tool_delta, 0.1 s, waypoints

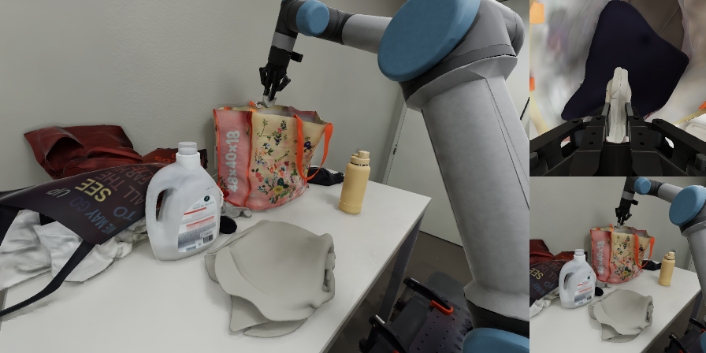R 13 -46 846, -20 94 28, 78 33 -53, 15. Camera 400, 2 31 95, 100 -7 0

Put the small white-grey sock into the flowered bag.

R506495550502500500485
